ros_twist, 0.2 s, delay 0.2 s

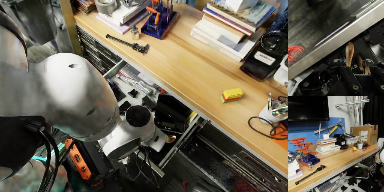R 391 -75 237, 5 -2 -100, 36 93 0, 32. Camera 287 -242 1052, 25 40 -88, 83 -55 -2

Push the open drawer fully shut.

twist: {linear: {x: -0.030, y: -0.005, z: 0.192}, angular: {x: 0.00, y: 0.00, z: 0.06}}
gripper: {position: 0.028}
